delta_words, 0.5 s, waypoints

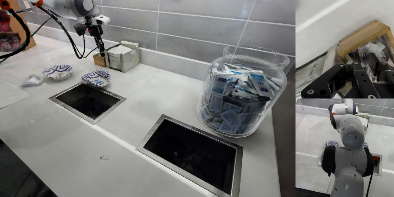R -271 322 870, 9 99 7, -47 -2 88, 22. Camera 395, 1 60 80, 100 -2 0

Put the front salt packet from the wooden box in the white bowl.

R right 1 down 5 near 1 tipaway 1 cw 1 open 1
